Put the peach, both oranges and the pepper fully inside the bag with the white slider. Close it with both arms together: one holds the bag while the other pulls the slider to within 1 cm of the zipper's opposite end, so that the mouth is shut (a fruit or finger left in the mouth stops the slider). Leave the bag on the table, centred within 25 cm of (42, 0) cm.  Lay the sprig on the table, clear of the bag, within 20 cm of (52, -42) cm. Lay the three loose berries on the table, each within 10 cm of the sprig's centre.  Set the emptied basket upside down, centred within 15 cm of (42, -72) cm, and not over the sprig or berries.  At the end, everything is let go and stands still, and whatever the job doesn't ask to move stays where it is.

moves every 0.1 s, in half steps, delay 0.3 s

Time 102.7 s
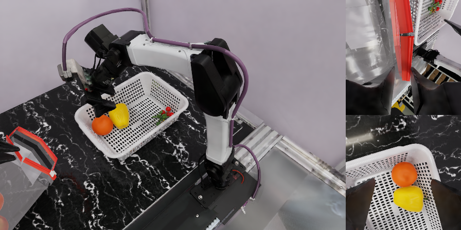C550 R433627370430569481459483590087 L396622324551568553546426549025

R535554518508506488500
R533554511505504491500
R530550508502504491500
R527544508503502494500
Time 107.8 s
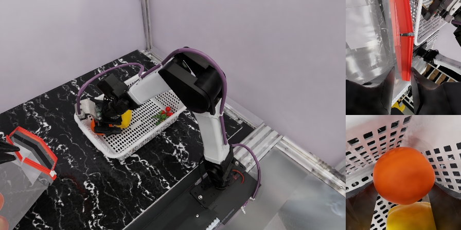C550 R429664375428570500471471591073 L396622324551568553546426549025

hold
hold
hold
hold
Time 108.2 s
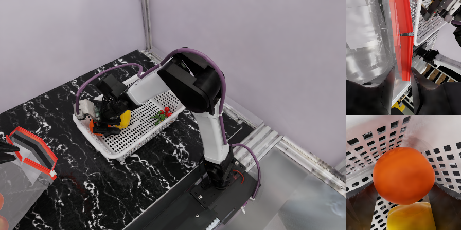C550 R428664374428570500471471591072 L396622324551568553546426549025

R501456499495494503490
R501410499488488508490
R500366497482482511490
R504334493480476514490
R511326485477474514490
R518336471474472511490
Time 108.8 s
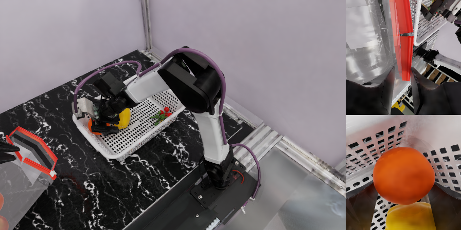C550 R426659374428569495469474592072 L396622324551568553546426549025

R515366444468468509490
R514390424464466508490
R506416406462466509490
R497434398462466509490
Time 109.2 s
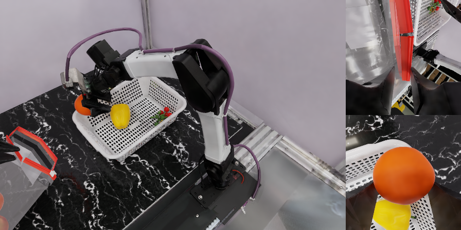C550 R422633375422560483463477590072 L396622324551568553546426549025

R495454407465470509490
R486458402465470509490
R478462402465472512490
R478466408467474510490
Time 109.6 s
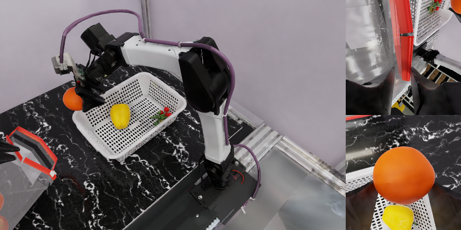C550 R420622365422553465452486587072 L396622324551568553546426549025

R471462407467472513490
R467458408467472516490
R470460419470476516490
R466472427475480515490
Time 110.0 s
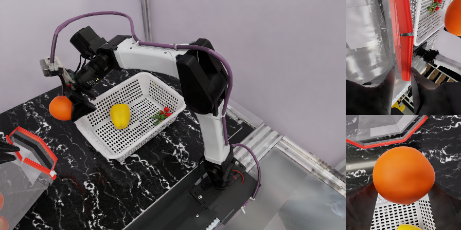C550 R416619352425544450442495582072 L396622324551568553546426549025

R467484432480484514490
R466508440485488508490
R469534445487492502490
R471550455492494500490
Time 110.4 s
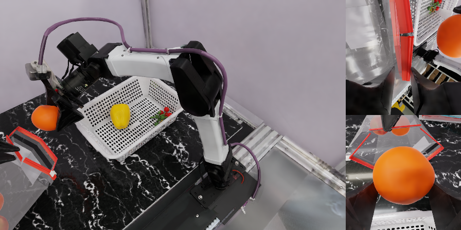C550 R410614341428533439435499576072 L396622324551568553546426549025

R474558463494498500490
R473562470
R472566475
R469562475
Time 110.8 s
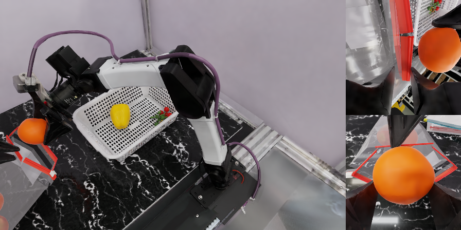C550 R404620332431529434431502573072 L396622324551568553546426549025

R469554472
R472544472
R482526490
R485520492
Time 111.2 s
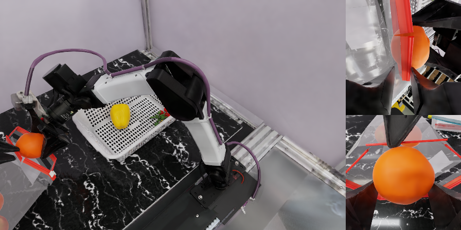C550 R400629328431529433431503573072 L396622324551568553546426550025

R488518492
R490518491
R491520486
R492518488
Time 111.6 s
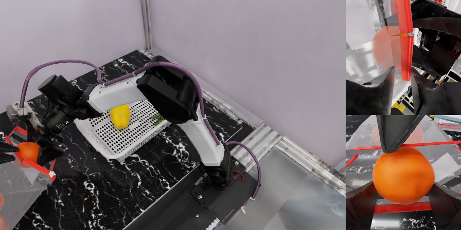C550 R396634324430529434432503573072 L396622323551568553546427550025

R494518492
R496518496
R496520499
R499518501
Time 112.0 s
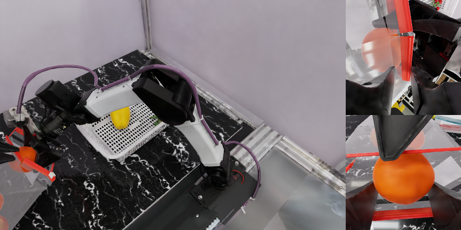C550 R394636321431528434431502573072 L396622323551568553546427550025

R502514504
R503510505
R505508507
R505508507
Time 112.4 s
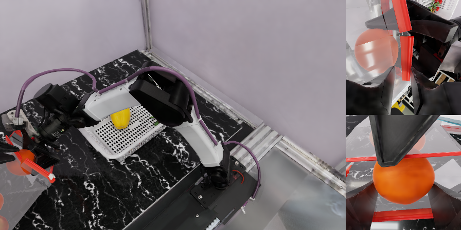C550 R393637321431528434431502573072 L396622323551568553546427550025

R505508507
R506508505
R504508504
R504504504
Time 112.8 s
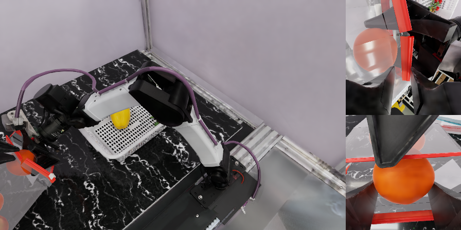C550 R393638321430528434432502573072 L396622323551568553546426550025

R502498504
R500496503
R500494503
R501494501
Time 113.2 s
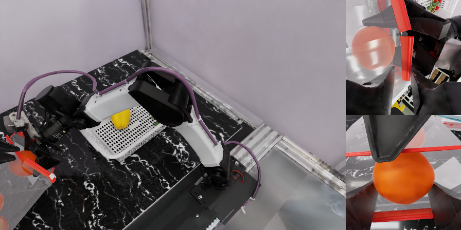C550 R394639321430529434432503573072 L396622324551568553546426549025

R501494501
R500494500
R500494500
R500494500
R501494499
R505498497499498499516
R508502494497496495516
R539474516495496490514
R569446537492494488500
R590414559492494490500
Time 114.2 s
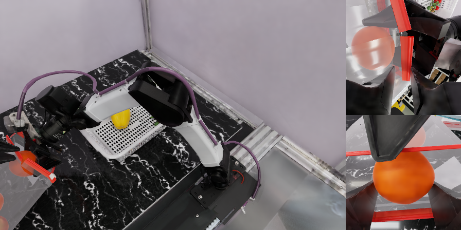C550 R394639321430529434432503573085 L396622324551568553546426549025

R597386574494494497500
R589402569499498501500
R575428557501498501500
R559452548501498501500
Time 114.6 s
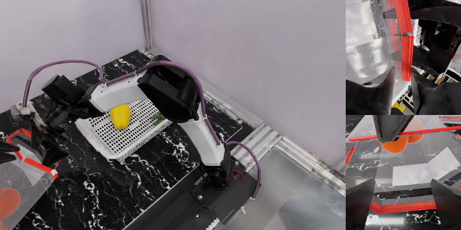C550 R402630330430530436434506575086 L396622324551568553546426549025

R551470545504512498500
R547476550505526497500
R549482547505538494500
R549492547504548490500
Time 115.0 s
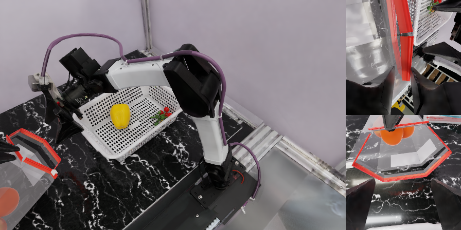C550 R410622340427530439437504577086 L396622324551568553546426549025

R544502547502554486500
R541510550499558483500
R540514552498560482500
R541516553498562482500
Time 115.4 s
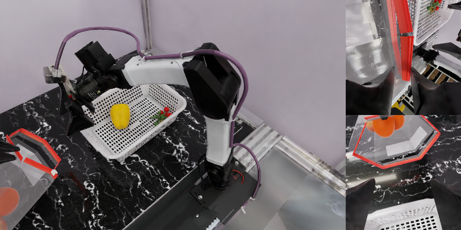C550 R418620345419534452450504586086 L396622324551568553546426549025

R543516554498564482500
R545514554499564483500
R547514553499564483500
R548516551499562483500
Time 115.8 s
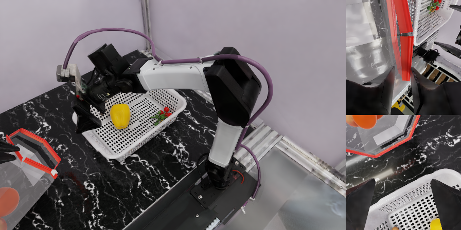C550 R425623350413542473474508596086 L396622324551568553546426549025

R551520548499562480500
R553524545497562479500
R555528541496562478500
R557530538496562478500
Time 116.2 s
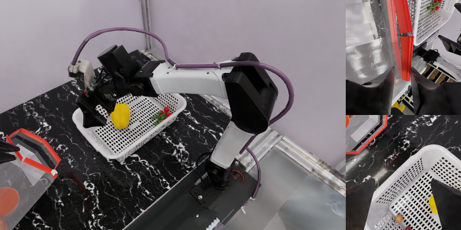C550 R431624358412548499503508600086 L396622324551568553546426549025

R560530538497562476500
R560528538497562476500
R561528536499562477500
R561526536497560479500
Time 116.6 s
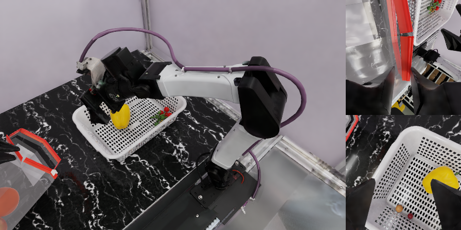C550 R439626364420556524533507594086 L396622324551568553546426549025

R559524536500560482500
R556522537499558483500
R543524533501552490500
R531528531501548493500
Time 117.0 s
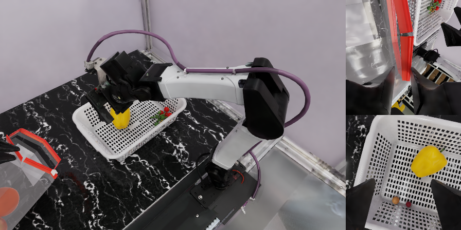C550 R446630368435563542557504582086 L396622324551568553546426549025

R522542520501536496500
R519558509500524492500
R516564503498514490500
R507552504500510494500
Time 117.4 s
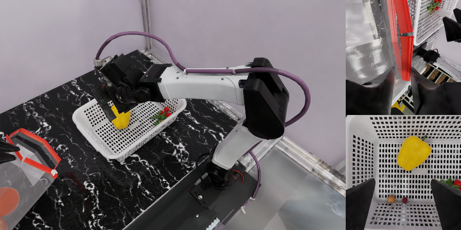C550 R450631372445564553572503570086 L396622324551568553546426549025

R500536506501508499500
R497530506503506500500
R497526506504504498500
R497526506
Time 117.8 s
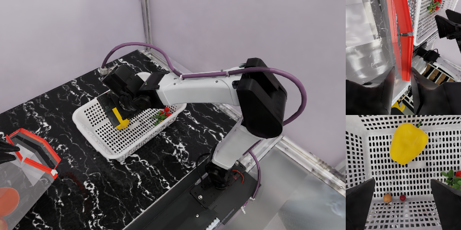C550 R454640371451568555576502565086 L396622324551568553546426549025

R497526506503504497500
R499526504503504497500
R499522504503504497500
R499518504503504497500
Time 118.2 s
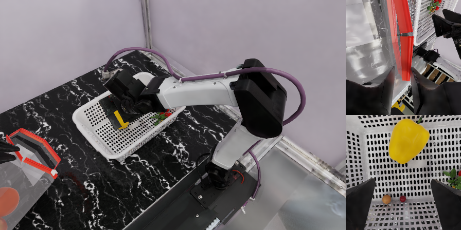C550 R454643371451568555576502565086 L396622324551568553546426549025

R496512504503504497500
R496510504
R496510504503504497500
R497510506503504497500
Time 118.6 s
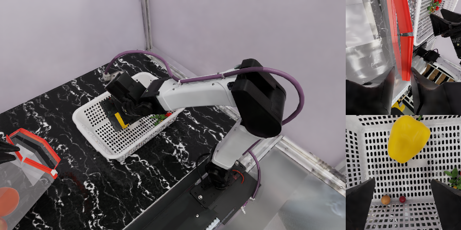C550 R454644371451568555576502565086 L396622324551568553546426549025

R497508506
R499504504
hold
hold
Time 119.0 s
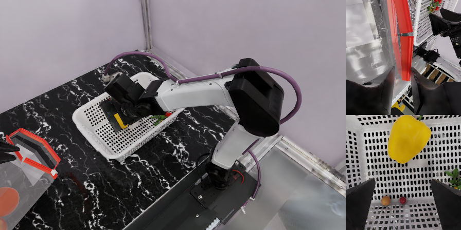C550 R454646371452568555577501564086 L396622324551568553546426549025

hold
hold
hold
R503502505503514497500
